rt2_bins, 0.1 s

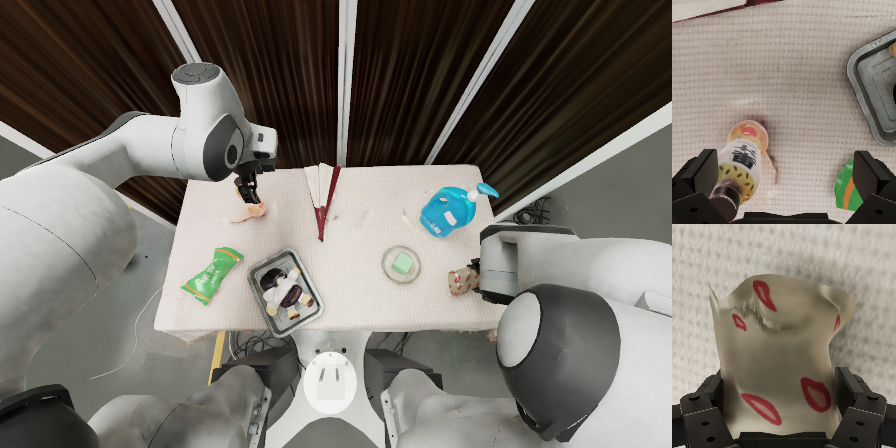R 338 -471 48, 23 6 -97, -94 -24 -24, 62. L 531 196 273, 0 0 -100, -100 -6 0, 85. Camera 182 -19 861, 38 0 -92, 2 -100 1

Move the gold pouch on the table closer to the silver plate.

0 128 128 126 128 128 128 189 128 128 128 128 128 128 0
